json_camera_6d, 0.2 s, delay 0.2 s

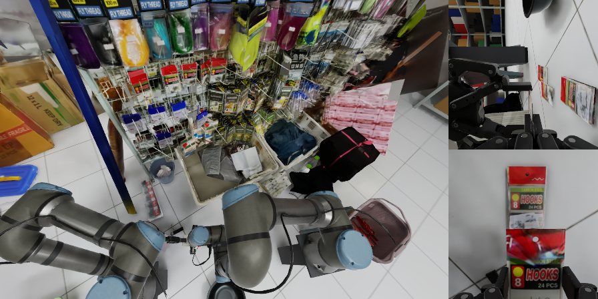R -185 531 998, -24 53 82, 0 84 -54, 59. L -233 527 993, 97 14 21, -26 53 81, 3. Camera 1250, 8 -54 -84
{"right": {"position": [-0.185, 0.531, 0.998], "rotation": [0.971, 0.130, 0.203, 0.001, 0.840, -0.542], "gripper": 0.059}, "left": {"position": [-0.233, 0.527, 0.993], "rotation": [-0.005, 0.836, -0.549, -0.255, 0.530, 0.809], "gripper": 0.003}}

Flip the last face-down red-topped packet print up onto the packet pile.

{"right": {"position": [-0.185, 0.531, 0.998], "rotation": [0.971, 0.131, 0.202, -0.001, 0.840, -0.542], "gripper": 0.042}, "left": {"position": [-0.232, 0.528, 0.993], "rotation": [-0.005, 0.835, -0.550, -0.254, 0.531, 0.808], "gripper": 0.043}}
